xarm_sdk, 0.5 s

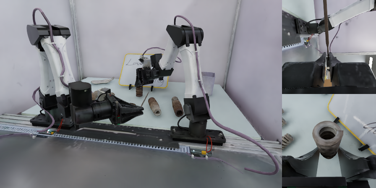R 407 -1 84, 58 74 -34, 78 -63 -5, 48. L -99 -98 154, 62 -79 -3, -4 -7 100, 4. Camera -598 -197 403, 92 17 -36, 18 -98 0
right.set_servo_cartesian([407.1, -1.4, 84.1, -171.1, -70.0, 42.6])
right.set_gripper_position(475)
left.set_servo_cartesian([-98.9, -98.2, 154.5, 91.8, -4.4, 38.0])
left.set_gripper_position(43)

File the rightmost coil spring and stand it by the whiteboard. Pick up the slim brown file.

right.set_servo_cartesian([441.1, 2.2, 95.0, -179.8, -75.3, 44.5])
right.set_gripper_position(34)
left.set_servo_cartesian([-98.8, -98.1, 153.2, 91.9, -4.9, 38.0])
left.set_gripper_position(0)
